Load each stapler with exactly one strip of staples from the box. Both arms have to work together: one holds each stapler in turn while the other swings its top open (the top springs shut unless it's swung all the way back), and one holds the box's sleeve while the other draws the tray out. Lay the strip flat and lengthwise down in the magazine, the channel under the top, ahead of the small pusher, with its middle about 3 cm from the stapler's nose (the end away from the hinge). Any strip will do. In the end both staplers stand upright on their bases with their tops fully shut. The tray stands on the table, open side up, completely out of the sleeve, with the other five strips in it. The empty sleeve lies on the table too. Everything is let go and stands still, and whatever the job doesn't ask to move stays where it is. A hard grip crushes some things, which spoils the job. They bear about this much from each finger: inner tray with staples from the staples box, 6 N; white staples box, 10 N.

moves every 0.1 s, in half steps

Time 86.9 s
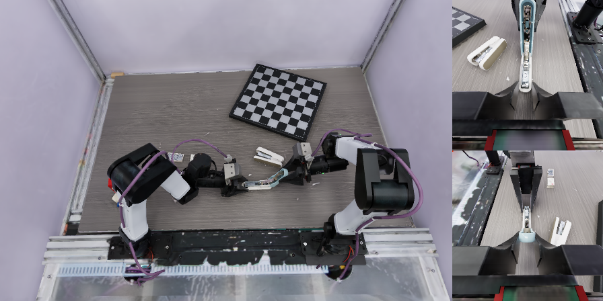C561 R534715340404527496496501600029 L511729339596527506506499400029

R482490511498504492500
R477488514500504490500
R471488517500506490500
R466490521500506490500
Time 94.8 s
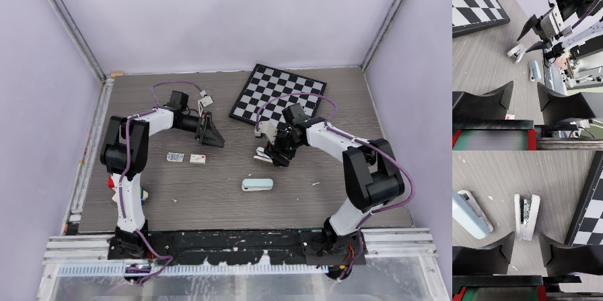C561 R536727364453587517533500595056 L491711373597519483501428431055

R495534497
R497528495
R498528492
R500528490495502497500
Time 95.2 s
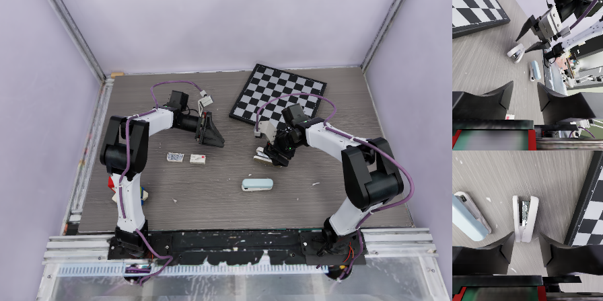C561 R535727365452586518533499594056 L491710373597519483501428431055

R500528490495502497500
R500528490495502497500
R500524492495502497500
R501516496
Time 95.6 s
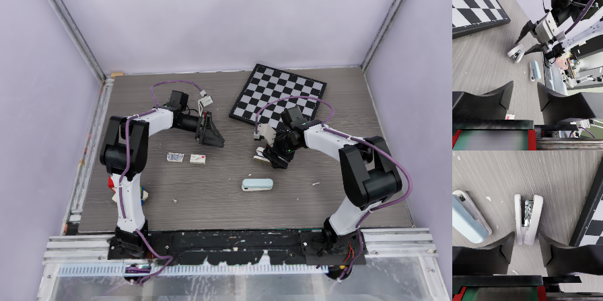C561 R535731364453587516533501594056 L491710373597519483502428431055

R502506501
hold
hold
hold
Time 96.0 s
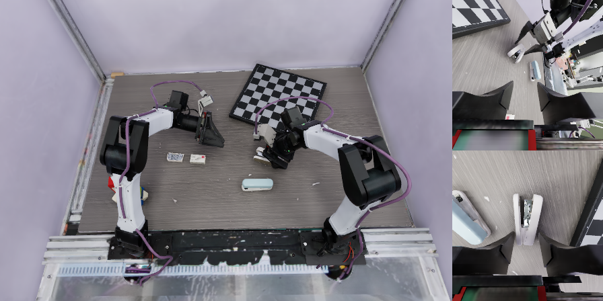C561 R535731364454587516534500594056 L491710373597519483502428431055

R500500500500500500476
R500500498500500500476
R500500500500500500483
R500500500500500500493
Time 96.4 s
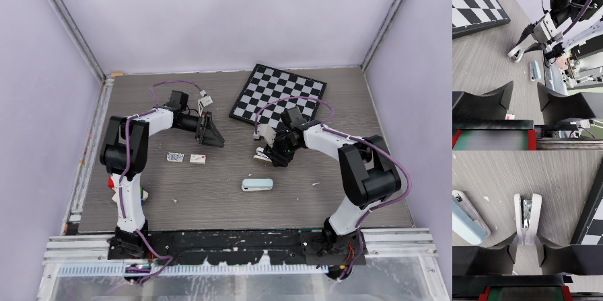C561 R535731364454587516534500594039 L491710373597519483502428431055

R500500500500500500493
R500500498500500500493
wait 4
R498484507 L509498504502498500500
R495470512502500501490 L517496510504496499500
R490446519509498502490 L541496506
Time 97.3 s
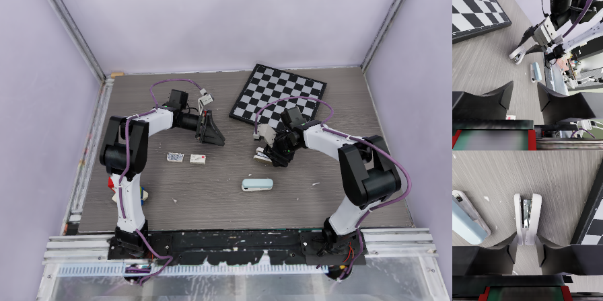C561 R535731364454587516534501594039 L492710375597519485503429429055

R488424526515498501490 L560498500
R491416529535490493490 L572506484
R497416530552482487490 L576512475
R493424531570476485490 L554516476496502501500
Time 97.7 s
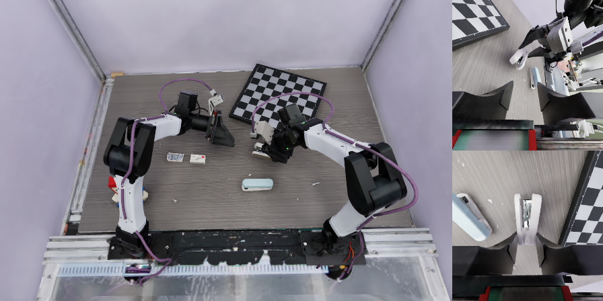C561 R534723365456586525529488595039 L501710372597519484502429429055

R488438536581472484490 L535516483
R482448544585472485490 L517512492
R475442556590472488490 L508516492
R471436559585474493490 L506518490
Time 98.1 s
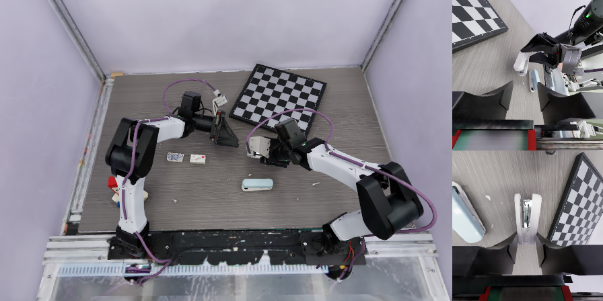C561 R532721365458579544512457589039 L503709372597518484502430429055

R470432555579476495490 L505518488
R472440546564480499504 L505520488
R476450535549484500500 L505518488
R481454531535490502490 L504512493
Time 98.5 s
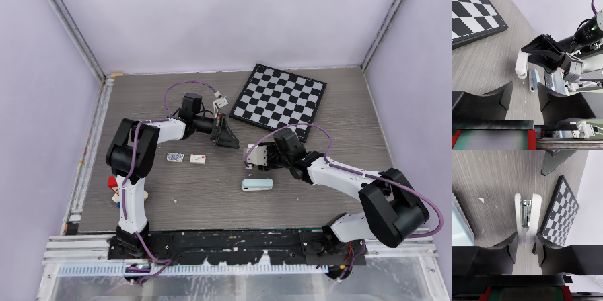C561 R529720366454570555501439579039 L504710371597518484502429430055

R485454531530494503490 L501510498
R487452530524498504490 L500508500
R490456525522500505504 L498508500
R493460522517500504500 L498508500
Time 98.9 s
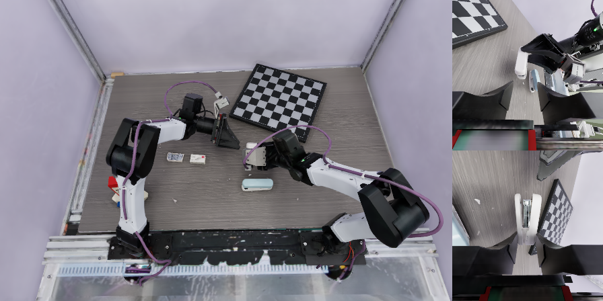C561 R528719367454568557500435576039 L504711371597519484502429429055

R493462520516500504490 L498506500
R495464520516500504490 L498506500
R494466518514500505490 L498506500
R496472516511500503504 L498506500
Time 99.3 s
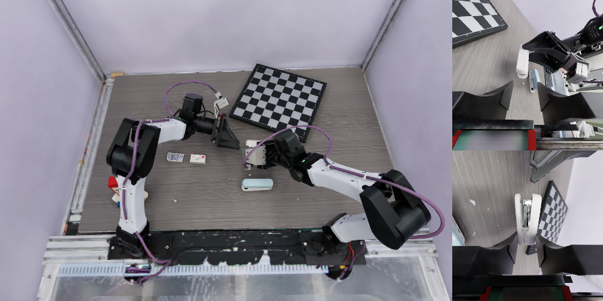C561 R527716369453564560500431573039 L504711371597519484502429430055

R497482511507500502500 L500506500
R498492507502500501490 L500502500
R499496504
R499496504500500502504
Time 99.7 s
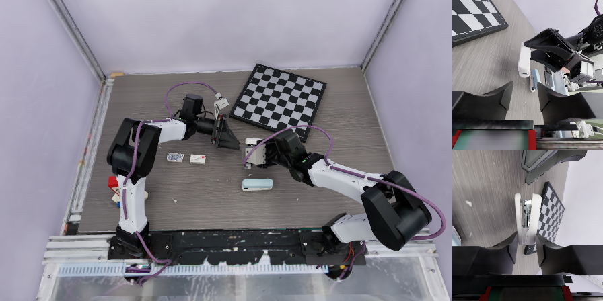C561 R527715370452563562500430571039 L504712371597519484502429430055

R499496504
R499496504500500500490
hold
R499498502500500500504
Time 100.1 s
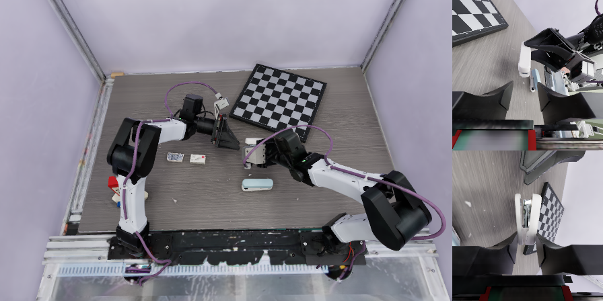C561 R527714370452562562500430571039 L504712371597519484502429430055

hold
R500504498498500500490
R500504498
R500502498498500500504
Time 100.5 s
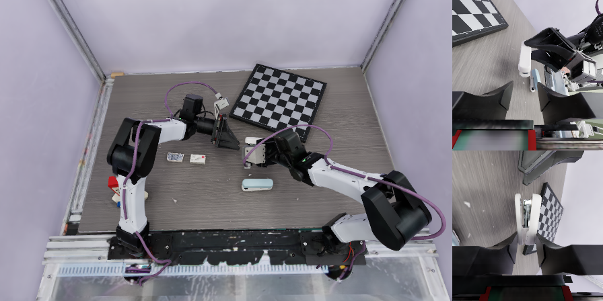C561 R527714370452562562500429571038 L504712371597519484502429430055

hold
R502502500500500498490 L502500500
R502502500 L506500501
R502502500500500498504 L519502502500502498500
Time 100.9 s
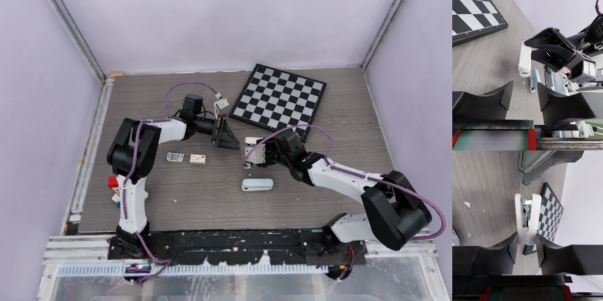C561 R527714370452562562500429571038 L504712371597519484502428430055

R500502498 L531504501501504496500
R501504498 L541508500503504495500
R501504498498500500490 L547506499504506493500
R502504500 L546498501505504495500
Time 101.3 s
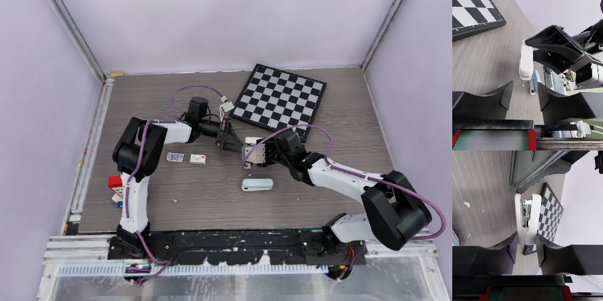C561 R527714370452562562501429571038 L509715369597518481500426432055

R501504498498500500504 L542494504507502494500
R500504498 L533490508507500496500
L525490508507498496500
R500502498500500500490 L517490510507498496500
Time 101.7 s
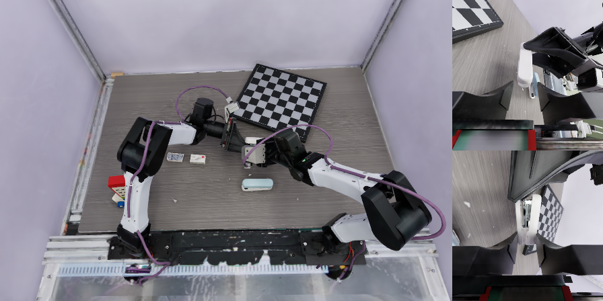C561 R527714370452562562500429571038 L512715368597517480499426432055

R500502498 L513492511508498498500
R500502498500500500504 L513494509506498499500
L510494508506500499500
L510494508
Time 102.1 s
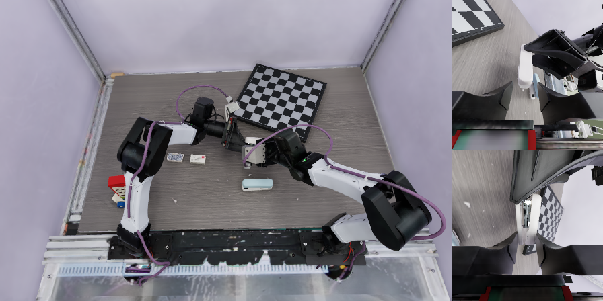C561 R527714370452562562500429571038 L513714369597517481499427432055

R502502500500500500490 L510494506
L505498505
R502502500500500500504
hold
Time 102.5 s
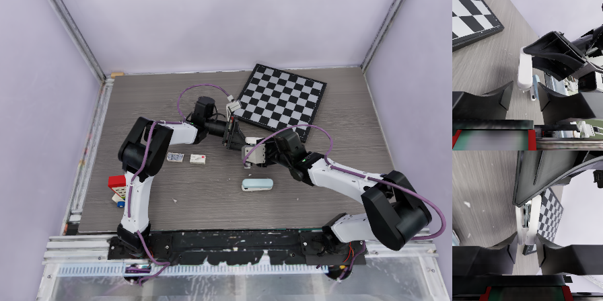C561 R527714370452562562500429571038 L514714369597517481499428431055

hold
R500502498500500500490
hold
R500502498500500500504 L500498500502500500460
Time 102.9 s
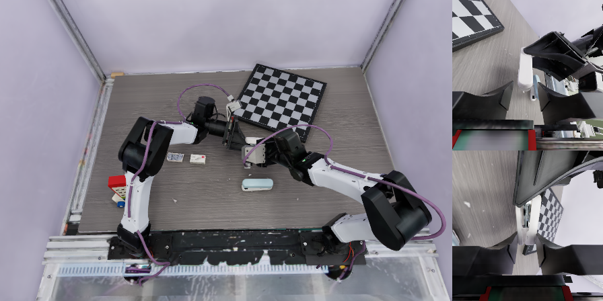C561 R527714370452562562500429571038 L514714369597517481499428431050

L500498500500500500460
L500500500500500500470
R502502500500500498490 L500498500500500500486
L500498500500500500486
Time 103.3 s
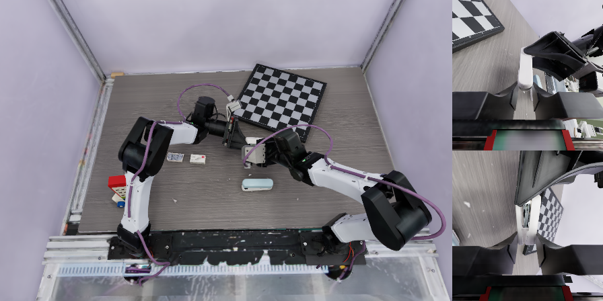C561 R527714370452562562501429571038 L514714369597517481499428430029

R502502500500500498504 L500498500500500500486
hold
hold
hold
hold
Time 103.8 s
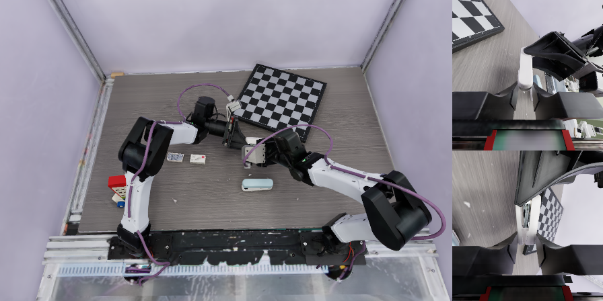C561 R527714370452562562501429571038 L514714369597517481499428430029

R500506502498500500524
R501510506498500500524
R499496506500500502519
R498482507502500501500
